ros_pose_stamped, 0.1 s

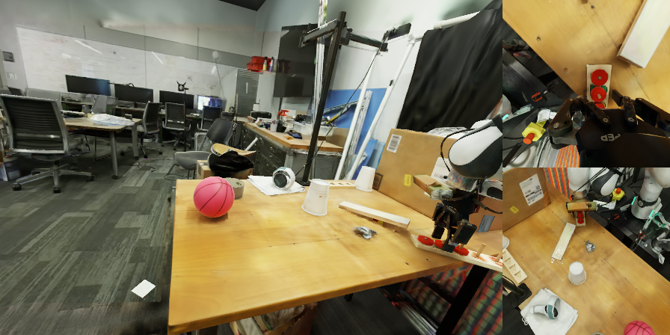R 402 -174 24, 0 0 -100, 79 -61 0, 58. Camera 91 535 330, 91 -30 -29, -28 -95 13
pose: {position: {x: 0.4021, y: -0.1744, z: 0.0242}, orientation: {x: -0.896, y: -0.443, z: 0.001, w: 0.002}}
gripper: {position: 0.0581}

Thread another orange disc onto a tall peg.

pose: {position: {x: 0.3990, y: -0.1737, z: 0.0274}, orientation: {x: -0.895, y: -0.446, z: -0.001, w: 0.000}}
gripper: {position: 0.0576}
